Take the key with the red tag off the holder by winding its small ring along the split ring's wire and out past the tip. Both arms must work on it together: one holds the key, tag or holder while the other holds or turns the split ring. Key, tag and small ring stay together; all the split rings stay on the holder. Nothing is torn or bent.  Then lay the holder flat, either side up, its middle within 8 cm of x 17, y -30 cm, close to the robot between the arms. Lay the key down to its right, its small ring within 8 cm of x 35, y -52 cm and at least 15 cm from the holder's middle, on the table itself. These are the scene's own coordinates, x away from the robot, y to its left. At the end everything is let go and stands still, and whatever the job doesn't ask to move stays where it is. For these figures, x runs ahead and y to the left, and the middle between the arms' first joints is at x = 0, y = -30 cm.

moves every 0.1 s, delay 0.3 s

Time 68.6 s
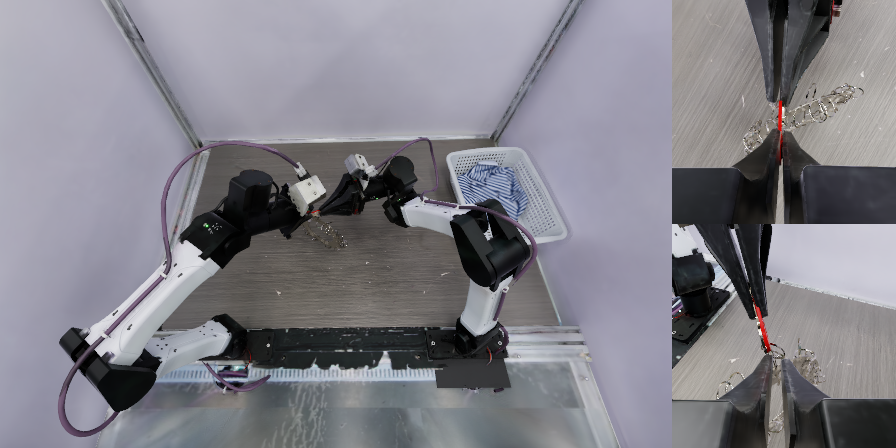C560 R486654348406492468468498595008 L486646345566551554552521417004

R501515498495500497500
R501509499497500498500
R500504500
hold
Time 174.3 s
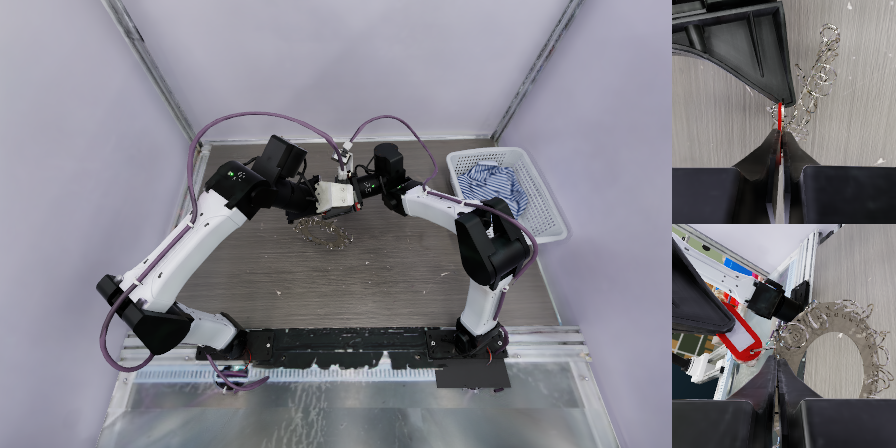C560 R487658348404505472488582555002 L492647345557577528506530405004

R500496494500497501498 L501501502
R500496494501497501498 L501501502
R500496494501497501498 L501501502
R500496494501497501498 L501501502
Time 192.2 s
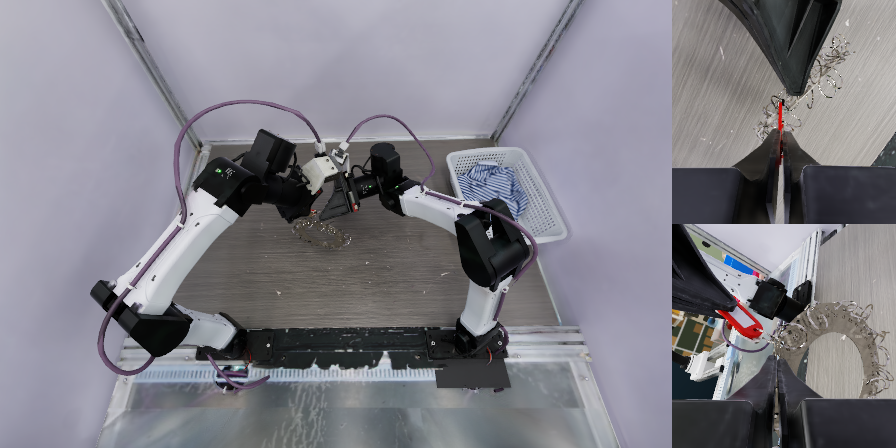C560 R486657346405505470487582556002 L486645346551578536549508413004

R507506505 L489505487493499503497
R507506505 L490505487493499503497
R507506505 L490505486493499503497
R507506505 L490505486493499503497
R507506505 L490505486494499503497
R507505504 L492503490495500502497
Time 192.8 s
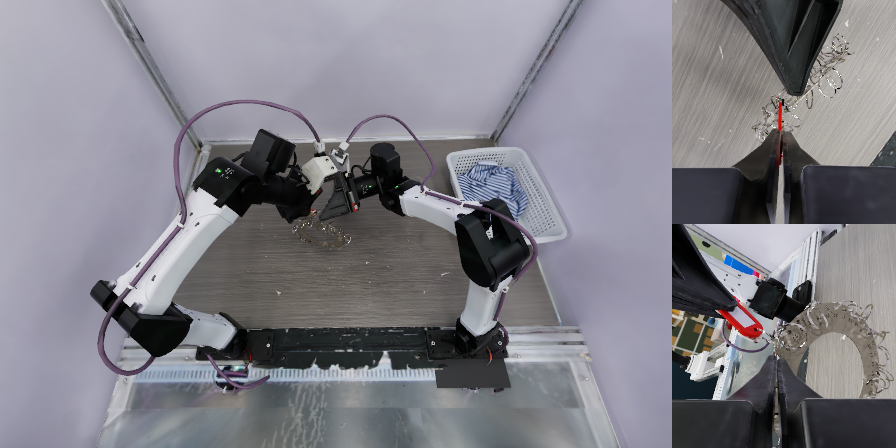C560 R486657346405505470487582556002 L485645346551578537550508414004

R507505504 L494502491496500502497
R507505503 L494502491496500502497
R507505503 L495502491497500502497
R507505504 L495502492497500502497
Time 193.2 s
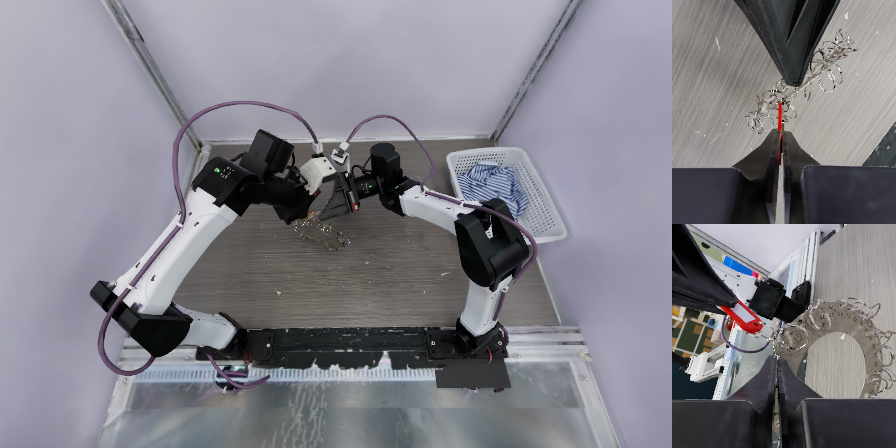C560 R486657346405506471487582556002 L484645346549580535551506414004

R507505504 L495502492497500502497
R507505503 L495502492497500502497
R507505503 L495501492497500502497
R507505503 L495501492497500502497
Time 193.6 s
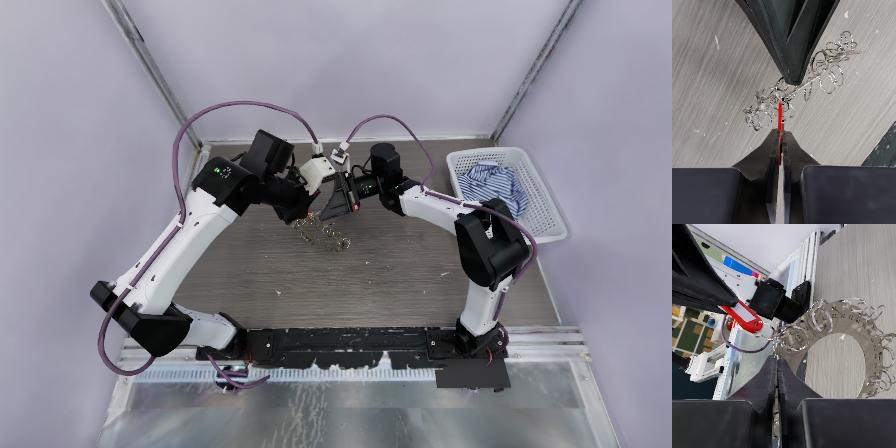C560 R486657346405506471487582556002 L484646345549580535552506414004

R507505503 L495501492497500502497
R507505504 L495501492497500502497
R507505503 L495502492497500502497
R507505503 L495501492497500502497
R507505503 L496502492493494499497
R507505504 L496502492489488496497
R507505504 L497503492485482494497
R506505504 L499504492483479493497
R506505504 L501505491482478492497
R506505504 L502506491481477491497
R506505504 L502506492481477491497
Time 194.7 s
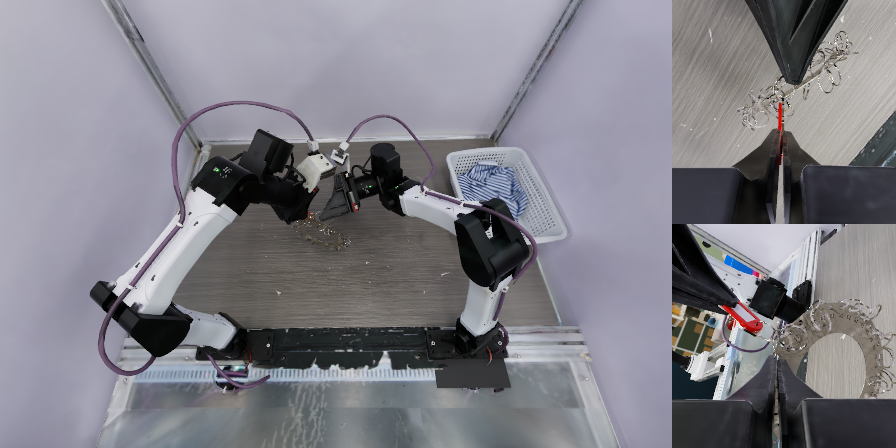C560 R486657346405505470487582556002 L483646345549580535560499420004

R506505505 L503507493481477490497
R506505504 L504507492481477490497
R506505504 L505507492481477489497
R506505504 L505507493481477489497
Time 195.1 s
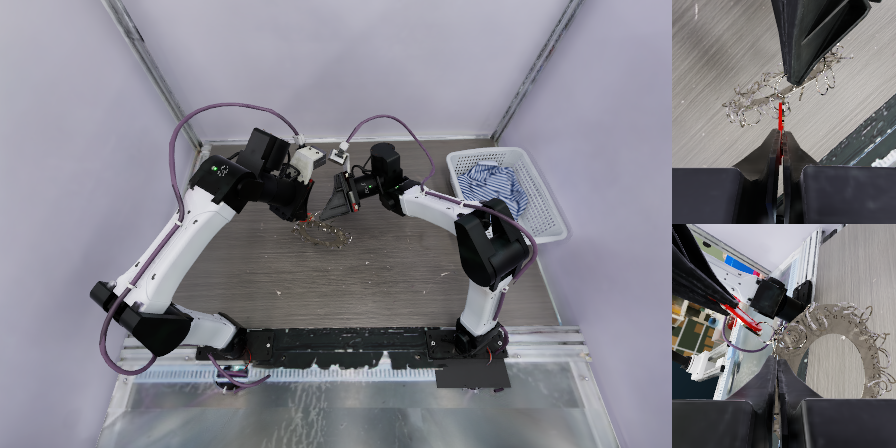C560 R486657346405505470487582556002 L482646346547581536576484437004

R506504504 L506507493482478489497
R505503503 L507505492482478488497
R505502503 L507504491483479488497
R503501502 L507503491483479488497
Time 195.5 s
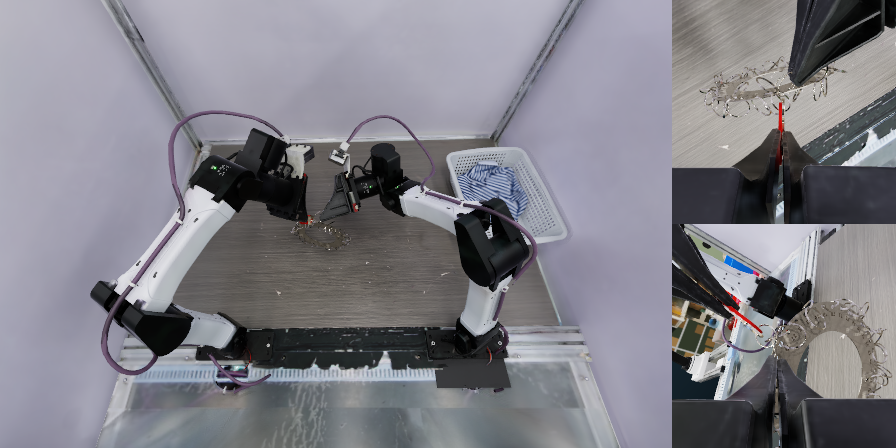C560 R486657346405506470488582556002 L481648346546582535585471457004

R502500501 L507502490483479487497
R502499501 L506501490487486490497
R502499501 L506500490491493492497
R502499500 L506499491494499494497
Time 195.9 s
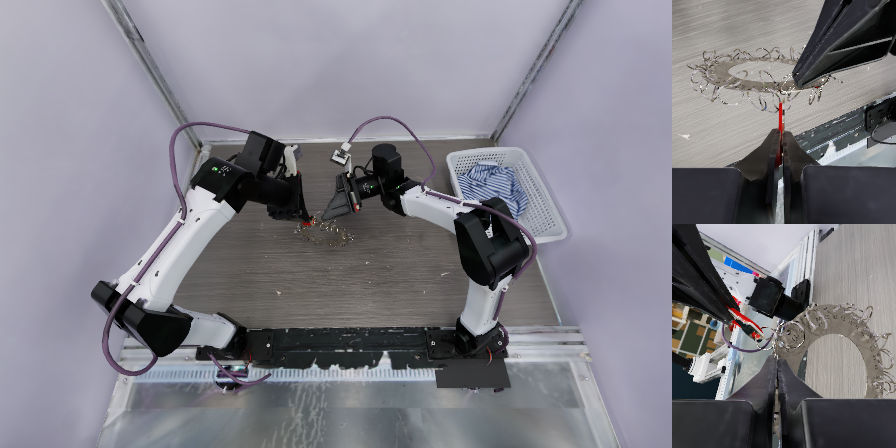C560 R487659347404506471489583555002 L480651347544583535590458486004

L506500491496502496497
L506500491497503496497
L506500490497504496497
L505499491497504497497
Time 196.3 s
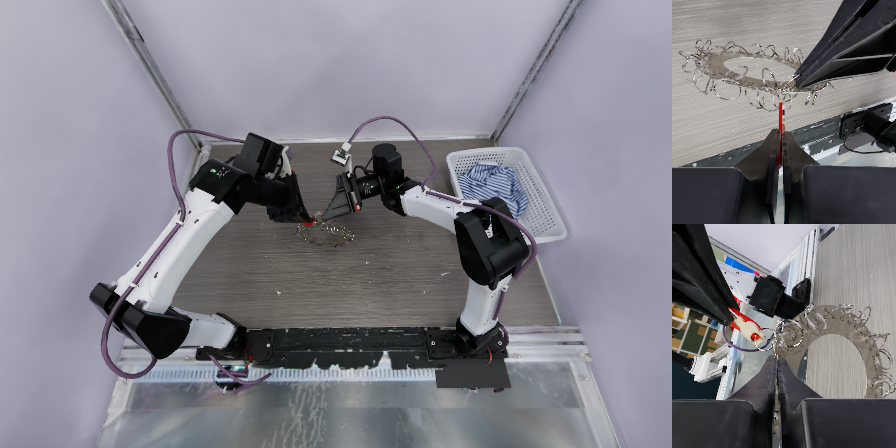C560 R487659347405506471488583554002 L479651346544583535588453500004

R501498501 L505498492498504497497
R500498502 L504498493498503498497
R500498503 L504499494498503498497
R500498503 L503499494498503498497
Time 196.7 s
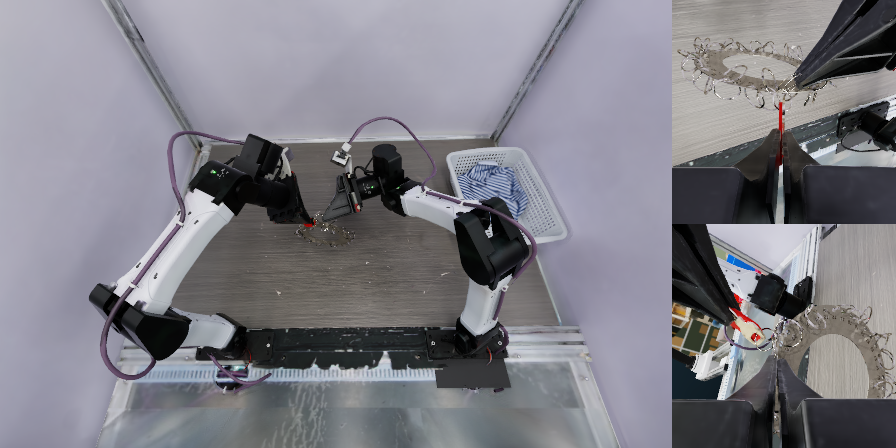C560 R487659346405506470488583554002 L480652346545583534588452500004

R499499503 L503499494498503498497
R499499504 L502499495
R499499504502503500498 L502500496
R499499504502503500498 L502500496
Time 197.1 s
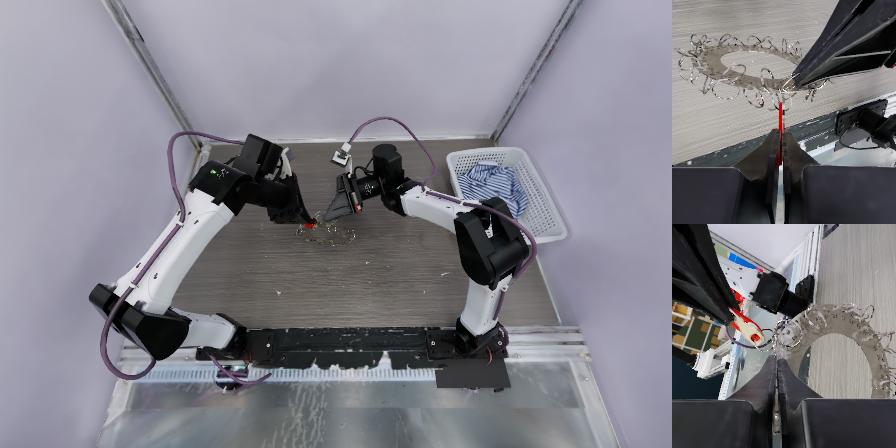C560 R488659346405505469487584553002 L480651345546582534587451500004

R499499505502503500498 L502500496
R498499505502503500498 L502500496
R498499504502503500498 L502500496
R498499505502503500498 L502500496
R499499505502503500498 L502500496
R498499505502503500498 L502500496
R498499505502503500498 L502500496
R498499505502503500498 L502500496
R498499505502503500498 L503501496495495497497
R498499505502503500498 L504501496492489495497
R499499505502503500498 L504502496488483492497
R498498505503503501498 L505501498486479490497
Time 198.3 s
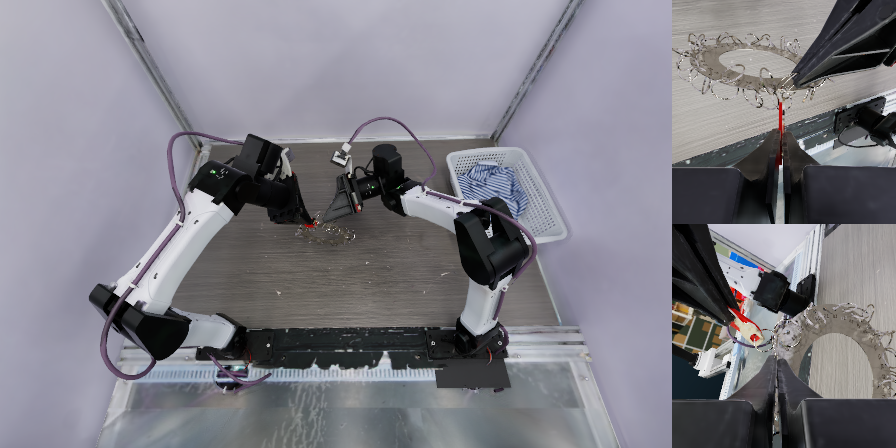C560 R488659346405505468487584553002 L480651345547582533587451500004

R498498506503503501498 L506501499486479490497
R498498506504503501498 L507501500486480491497
R498497506504503501498 L507501500490486493497
R498497506504503501498 L507500500494492495497
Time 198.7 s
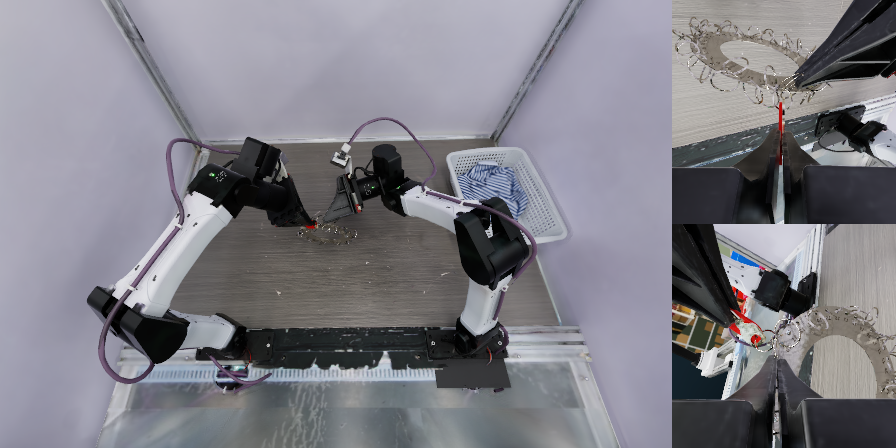C560 R488659345405505468487585552002 L480652344546582533584447514004

R497497506504503501498 L506500500497496496497
R497497506505503501498 L506500500498499497497
R496497506505503501498 L506500500
R496497506505503502498 L506499501
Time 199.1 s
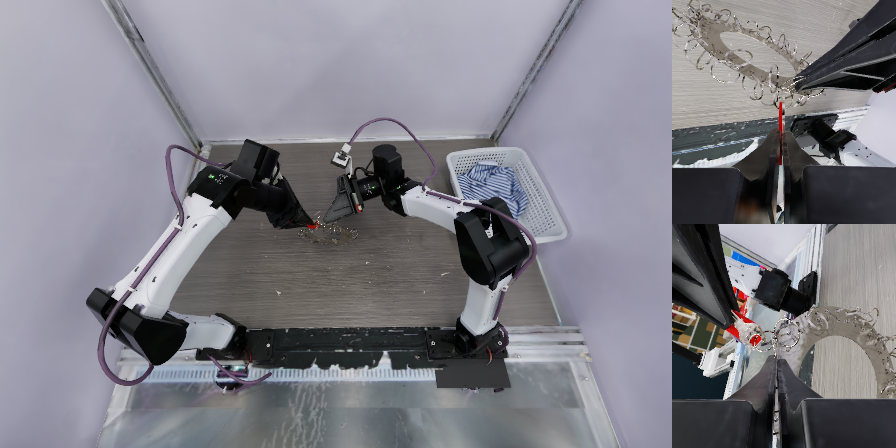C560 R488659345405505468488585551002 L479653344546583532577445533004

R496496506505503502498 L505499501
R496496506505503502498 L505499501
R496496506505503502498 L505499501
R496496506505503502498 L505499501
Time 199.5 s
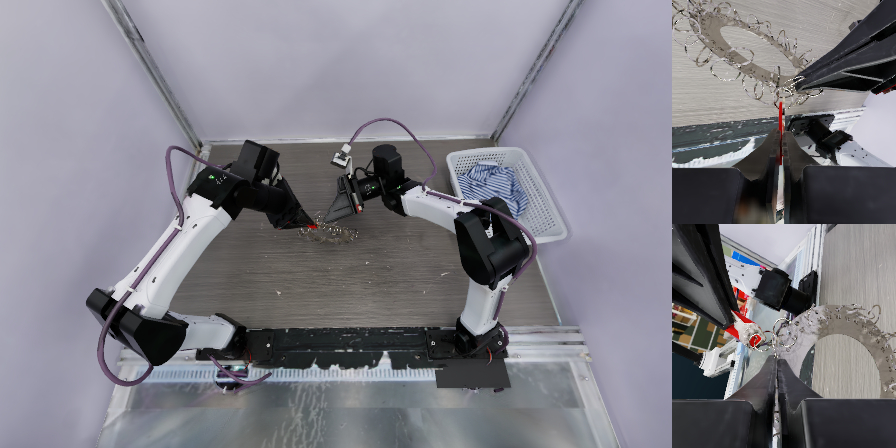C560 R488659345405506468488585551002 L479653344546583532576445535004

R496496506505503502498 L505499501
R496497506505503502498 L505499501
R496497506505503502498 L505500501
R496496506505503502514 L505500501
R496496506506503502514 L505500501
R496496505506503502512 L504500502
R495491489504495503500 L497503516506496503497
R493487476503489504500 L494505524509494506497
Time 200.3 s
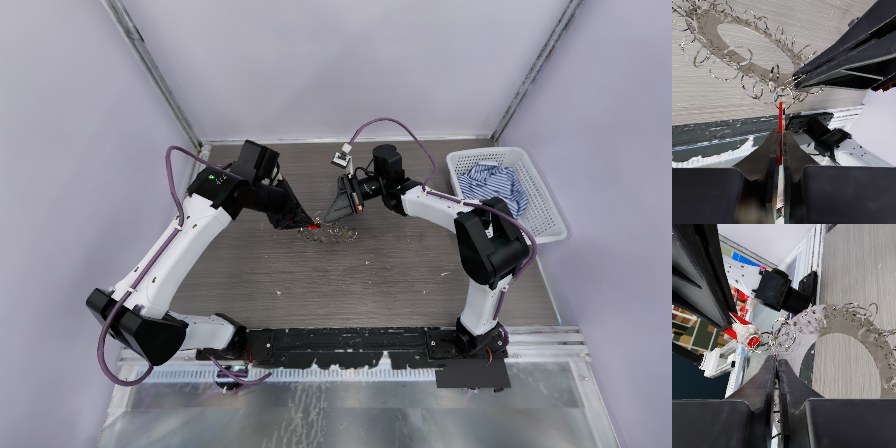C560 R488660348404507472491585551008 L481653341549583528575444535004

R495487475502489503500 L493505525509493506497
R498489480501490503500 L493505525509493506497
R508489487501492502500 L494504525514500506497
R515489494502495501500 L494503523518507506497
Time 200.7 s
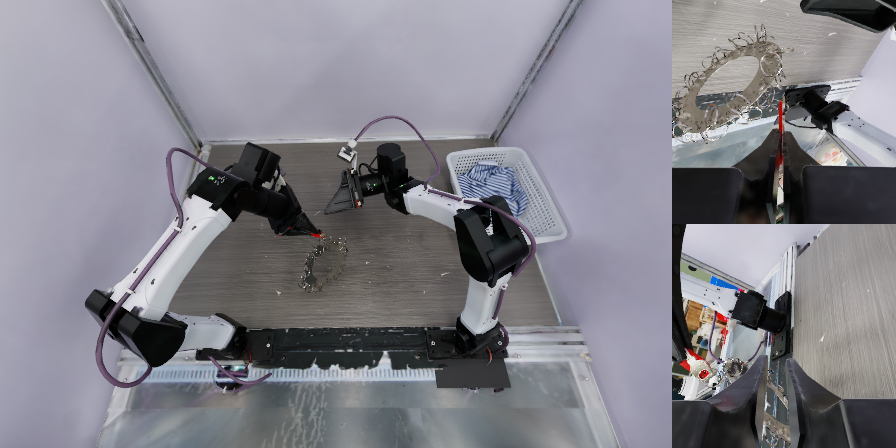C560 R488662353402508481496584555015 L483653337554582521574443535003

R518490498505497500500 L494503520521513506497
R519490501507498499500 L494502517523517506497
R519488503509499497500 L495501515525519506497
R518487503512499497500 L495498514527520505497
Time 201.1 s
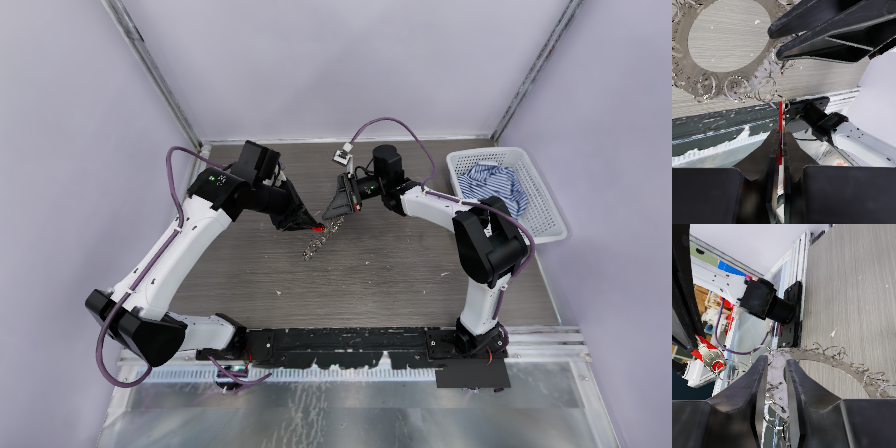C560 R488661348404507473490582556015 L483652342553580528575440528004

R517487500514498495500 L495494513528521504497
R517490498515499494500 L495491513529521504497
R516492497516499493500 L495490514530520504497
R516496497517500492500 L496491513530520505497
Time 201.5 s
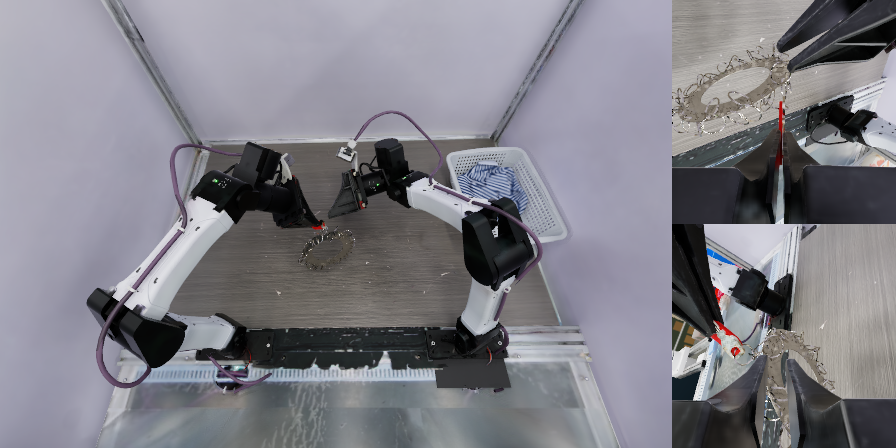C560 R491659350404511473491576564015 L484653344556576532580440503004

R515496497518500491500 L496492512530519505497
R513494497520501491500 L497491512530519505497
R512492496521501491500 L497491512531518505497
R511491496522500491500 L497491512532517505497
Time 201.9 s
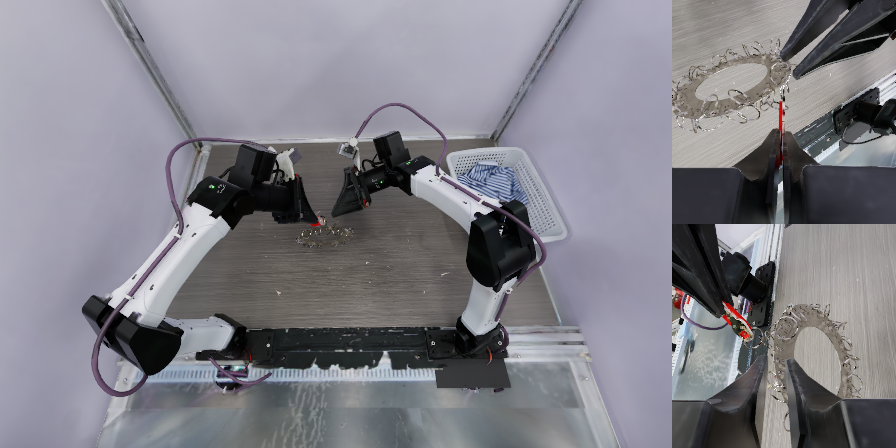C560 R493657349406519473492566574015 L485651346561570537579443478003

R507490495523500491500 L497492511533516506497
R504491495523499491500 L497492509534516506497
R504493494522499491500 L498491508532516508497
R503493496521500491500 L498491508531516510497
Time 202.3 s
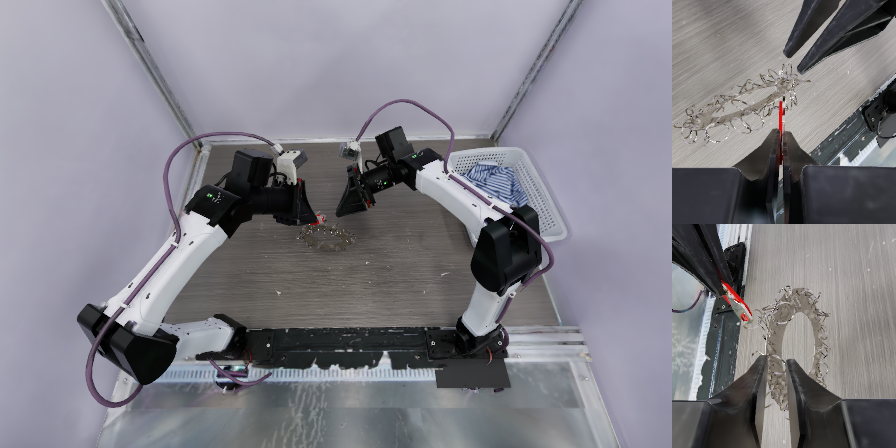C560 R496657349407532479497548587015 L486649347566563541574455451003

R503493498520500492500 L500491507529516512497
R502492499520500493500 L501493506529515514497
R501493499518500493500 L499494506528515515497
R500494499517501493500 L498493508529514516497
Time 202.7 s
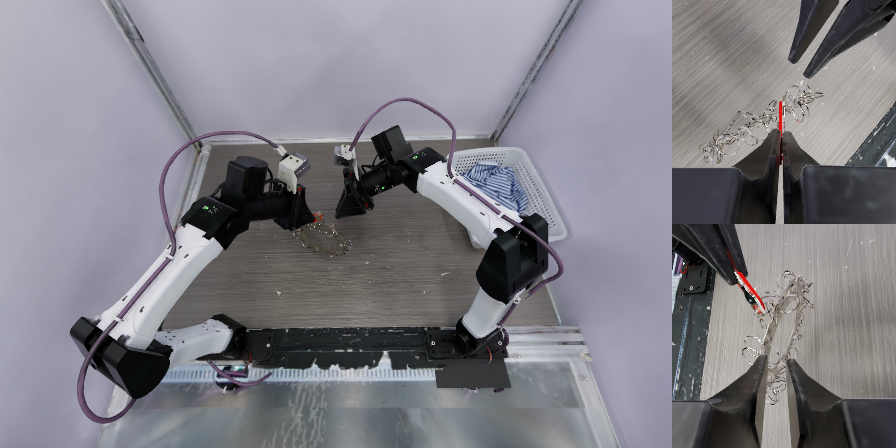C560 R495657348410542485498529596015 L486648347569556546567473431003

R499496498514501494500 L496493509529513516497
R498497499512501495500 L496494509529512516497
R498499500509501496500 L495495508528512516497
R497501501507502497500 L495495509528511516497
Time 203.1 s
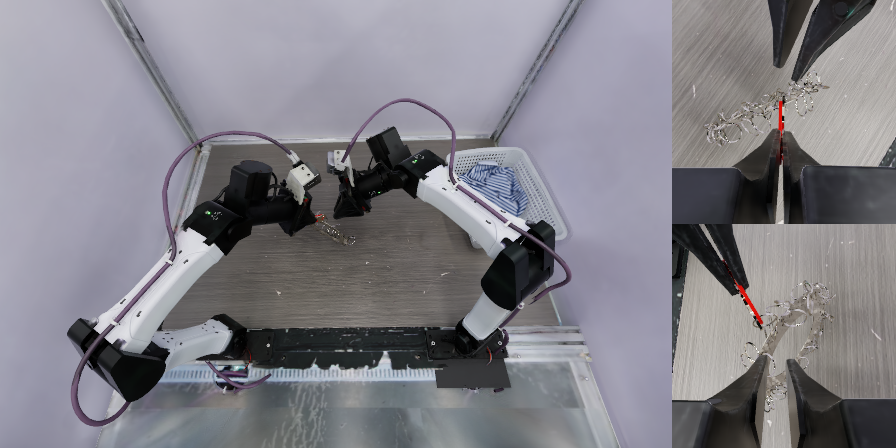C560 R494656347413549492497512599015 L488647345571555545556495417003

R498501502505502498500 L495494510523508513497
R500500502503502499500 L495493510518504509497
R502499501 L495493511513501506497
R503498501 L495493510510499504497
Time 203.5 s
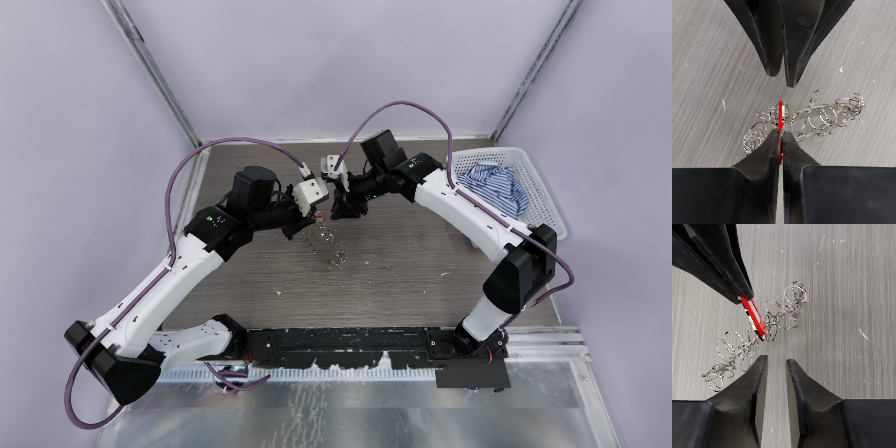C560 R492656346415552496497504600015 L489648343571555545543517411003

R503498500 L496493509509498503497
R503498499 L496493508508498502497
R503498499 L497494507506498502497
R502498499 L497495505504499501497
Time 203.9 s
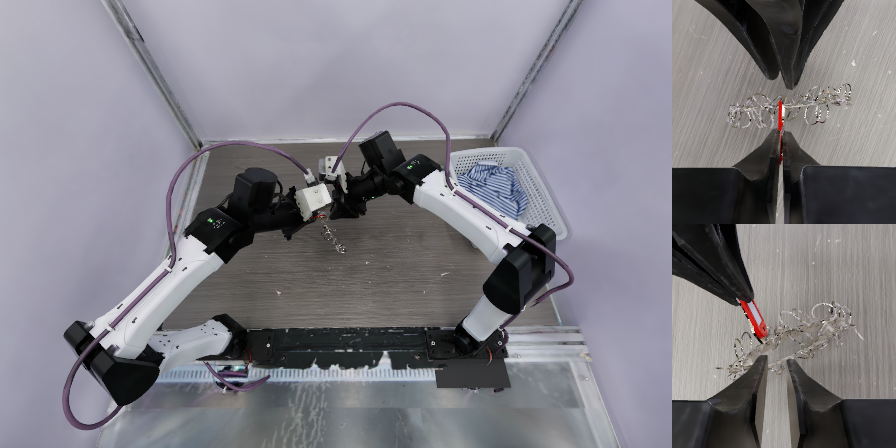C560 R492656347415553497498502600015 L489648343570555546538526411003

L499497503
L500498502
L500498501
hold
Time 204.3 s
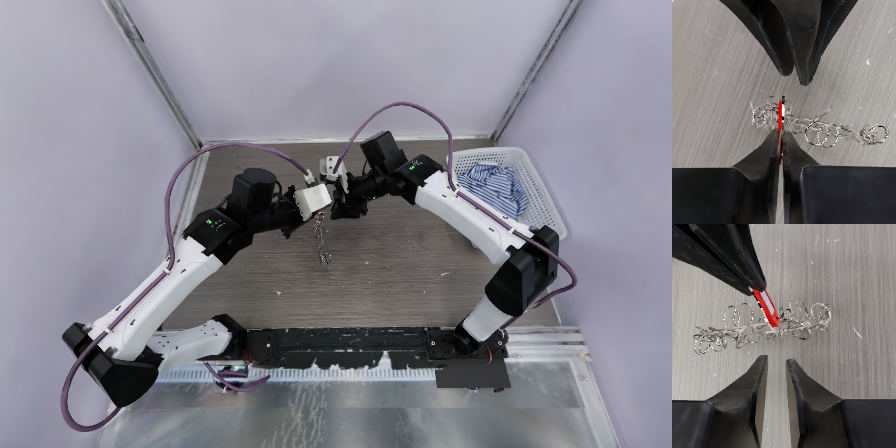C560 R492656347415553498498501600015 L488647345568553550539531413003

hold
hold
hold
hold
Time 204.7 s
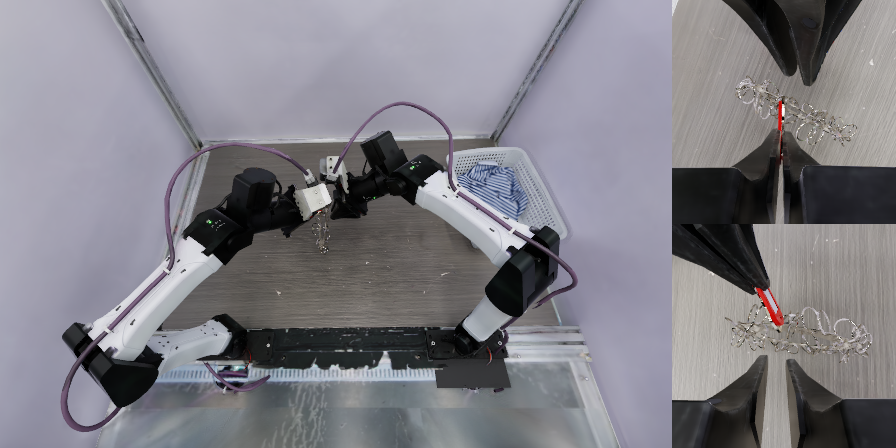C560 R492656347415553498498501600015 L488646345568553550539532414003

hold
hold
hold
hold
